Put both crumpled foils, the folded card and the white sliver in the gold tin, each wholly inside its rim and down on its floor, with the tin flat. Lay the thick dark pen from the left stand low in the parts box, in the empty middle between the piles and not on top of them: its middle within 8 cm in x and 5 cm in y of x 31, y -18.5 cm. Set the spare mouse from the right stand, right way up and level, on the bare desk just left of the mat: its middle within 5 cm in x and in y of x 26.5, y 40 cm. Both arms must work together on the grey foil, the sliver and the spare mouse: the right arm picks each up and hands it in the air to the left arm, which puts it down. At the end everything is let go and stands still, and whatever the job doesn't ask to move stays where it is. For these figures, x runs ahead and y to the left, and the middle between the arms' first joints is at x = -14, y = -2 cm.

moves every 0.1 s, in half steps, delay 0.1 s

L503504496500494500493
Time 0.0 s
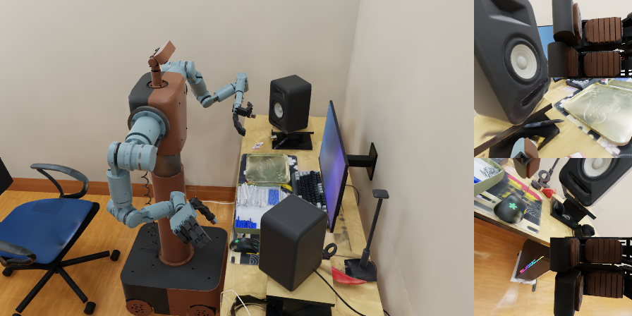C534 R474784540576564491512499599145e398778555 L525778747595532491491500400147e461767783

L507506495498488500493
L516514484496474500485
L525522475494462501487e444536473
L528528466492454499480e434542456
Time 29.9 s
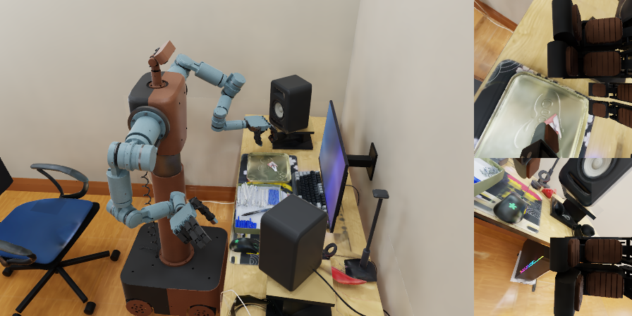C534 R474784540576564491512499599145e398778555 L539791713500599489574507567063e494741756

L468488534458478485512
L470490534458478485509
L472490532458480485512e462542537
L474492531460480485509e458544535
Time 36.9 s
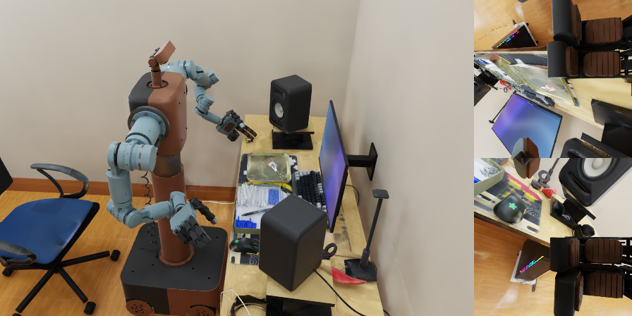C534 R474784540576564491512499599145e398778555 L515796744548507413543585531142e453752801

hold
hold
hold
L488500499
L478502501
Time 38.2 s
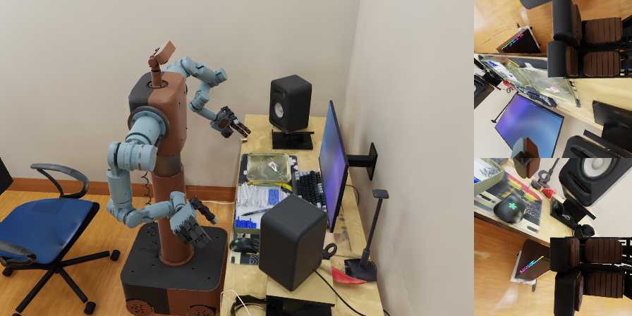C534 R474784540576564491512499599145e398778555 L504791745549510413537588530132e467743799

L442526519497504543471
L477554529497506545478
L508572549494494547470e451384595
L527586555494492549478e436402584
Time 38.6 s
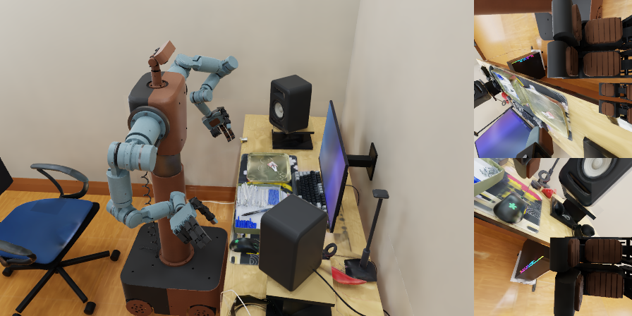C534 R474784540576564491512499599145e398778555 L493800749540522411505596527078e481725797

L537578554493490543475
L530574549493490541483
L522550534495492527490
L517530522498494514500e477520513
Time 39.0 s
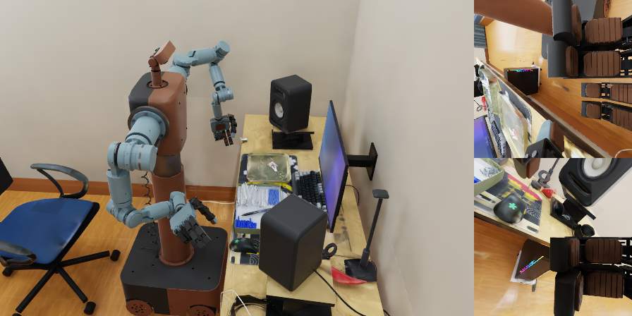C534 R474784540576564491512499599145e398778555 L497817758534531411472593522041e473714808

L505516509499498508500e479522511
L499506508
hold
hold
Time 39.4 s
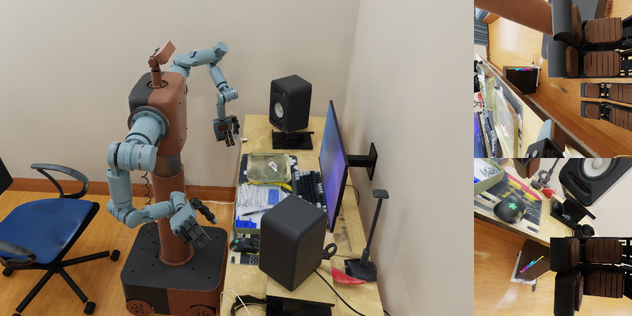C534 R474784540576564491512499599145e398778555 L499820760534532412468592521038e470716809

hold
L501502506499500506511
L502502514498500514511
L514502516496498517518
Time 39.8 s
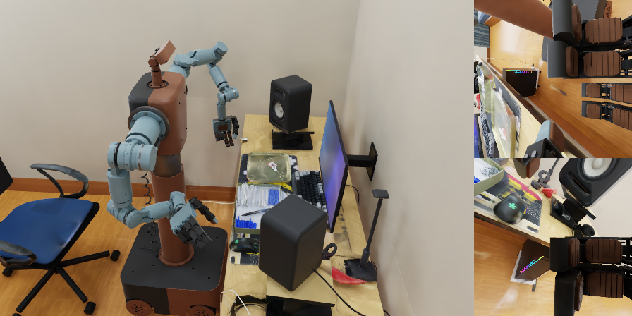C534 R474784540576564491512499599145e398778555 L498820761532533411464591521044e470716809

L524504515496498517514e488516503
L533504508499498510507e494528499
L538504501
L536504496
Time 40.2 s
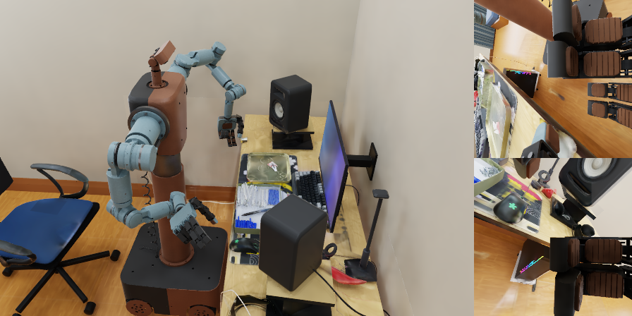C534 R474784540576564491512499599145e398778555 L504821763530535411456587519059e469718809

L532502496
L516500498e498514498
L504500498e492512503
hold
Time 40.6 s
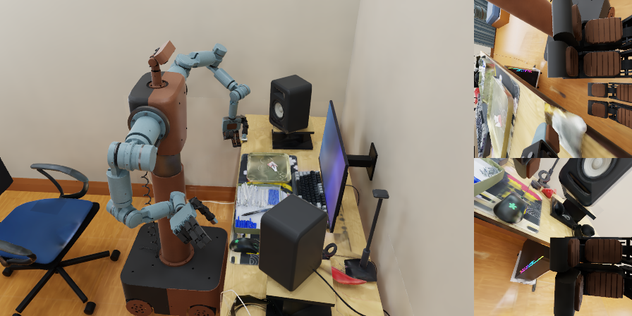C534 R474784540576564491512499599145e398778555 L510821762530534411456588519059e471720807

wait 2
L500502500
L500504500
L500504500
L500504502
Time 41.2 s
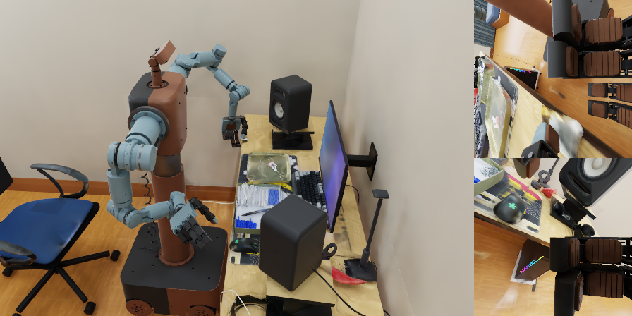C534 R474784540576564491512499599145e398778555 L509822762530535411455587519059e470721808

L500506500
L500506500e492514503
L500506500e490514503
L498506502
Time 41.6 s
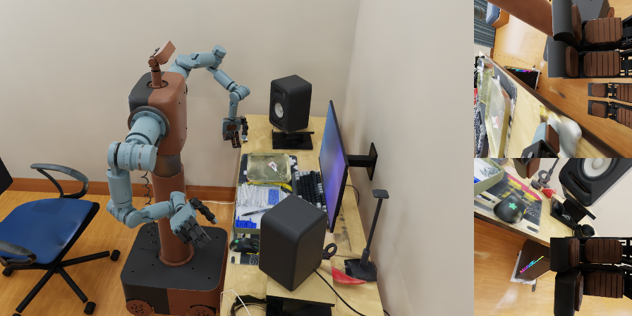C534 R474784540576564491512499599145e398778555 L510822762530534411456588519059e470723807

L500504500
L500506500
L500506500
L500500500
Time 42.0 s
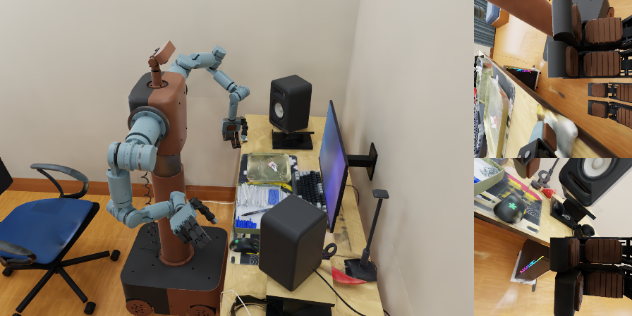C534 R474784540576564491512499599145e398778555 L510823763530534411456588519061e470724807

L500500500
L500500500
L500498500
hold
L500498500500500500492
L500498498500500500492
L500498496500500500490
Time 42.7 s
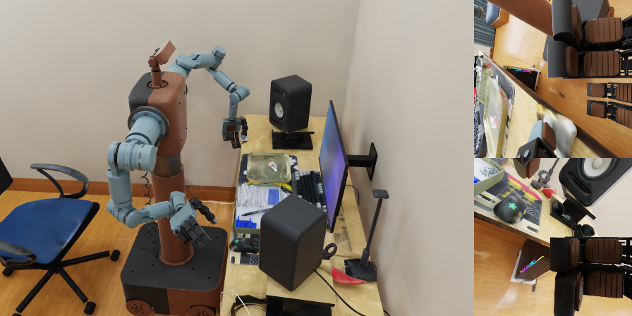C534 R474784540576564491512499599145e398778555 L510823762530534411456588519056e470724807

L500498496500500500494
L498496496500500500491
L498496498500500500494
L500498496500500500492
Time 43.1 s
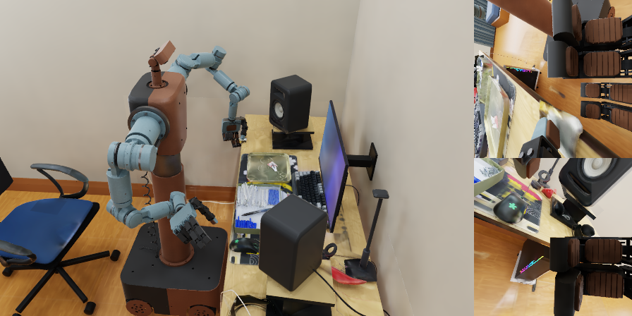C534 R474784540576564491512499599145e398778555 L510823762530534411456588519039e470724807

L500498496500500500494
L500496496500500500491
L500496496500500500494
L501498496500500500491
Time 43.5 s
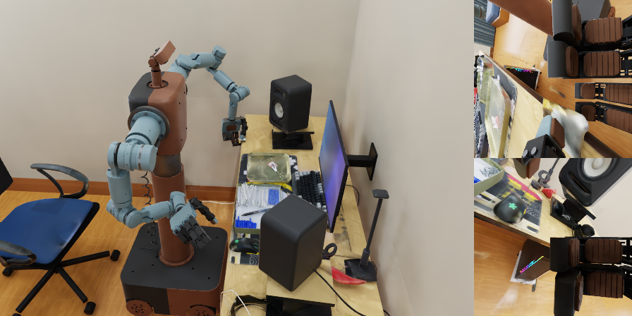C534 R474784540576564491512499599145e398778555 L509822761531534411456588519024e470724807

L503498496500500500493
L501498496500500500491
L500498498500500500494
hold
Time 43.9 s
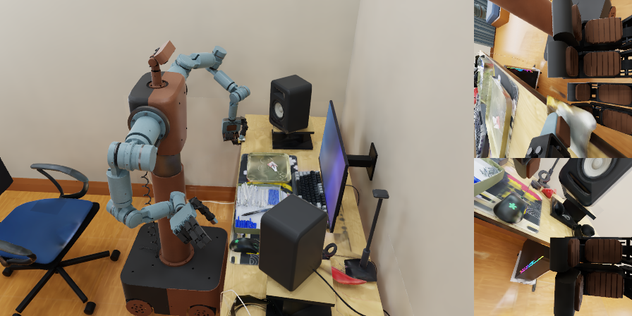C534 R474784540576564491512499599145e398778555 L510822760531534411456588519007e470724807

hold
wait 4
L494482501
L488466501
L486460504e478488517
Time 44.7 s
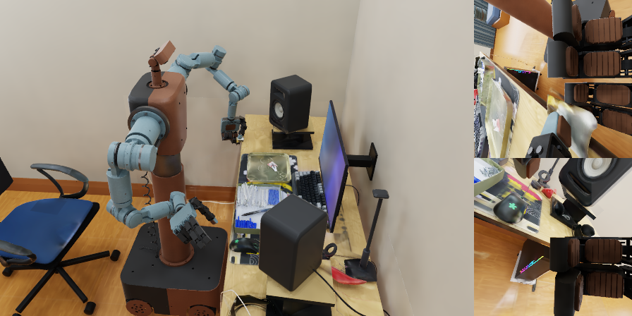C534 R474784540576564491512499599145e398778555 L508820760530535411455587519006e470723808

L488458501e478490517
L492478503
L498494502
hold
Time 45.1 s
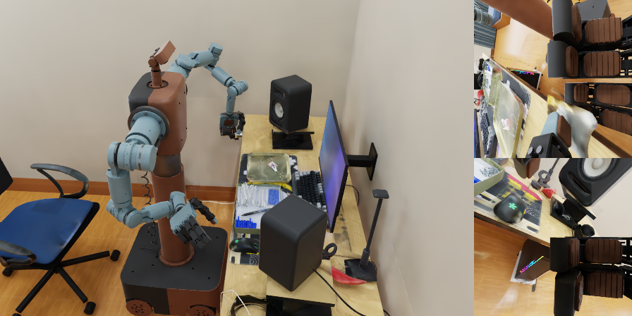C534 R474784540576564491512499599145e398778555 L506814761530535411455587519006e467721810

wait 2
R506500503500494504500 L503496494504506498500
R511502507501490510500 L504492487508510497500
R524504513500478520494 L511482472516520496500
R535504520499466528494e466492472 L517474462523530493500
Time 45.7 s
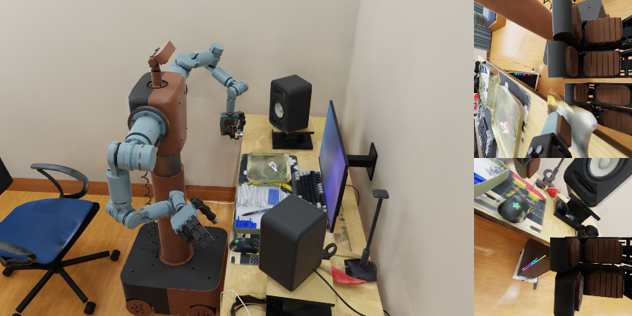C534 R476785541572569496506499600143e397777553 L506813759525539411457587526006e470722808

R539504523500462532493e465490464 L522466451527536489500
R541506523502460534495 L522464447529540488500e559536436
R545504525502458534493 L521464443531542490500e557540426
R543504525502458536500 L519468443531538490500
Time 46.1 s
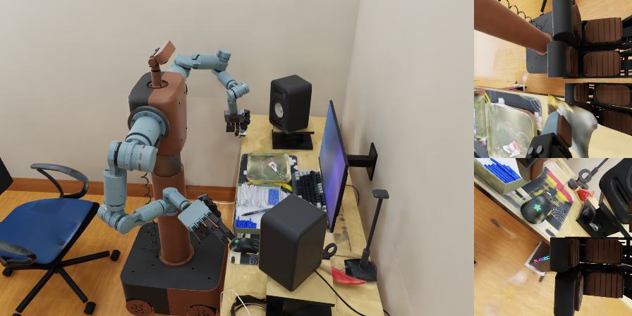C534 R485786547550585515477497597130e393776544 L511805750506557418475580554006e481726796

R543504525502458536494 L521470445531538490500
R545502525502460534500 L523472445529540490500
R547502524502460534493 L525478444529538490500e538512415
R547502524504458534495 L526484446531538490500e532512413
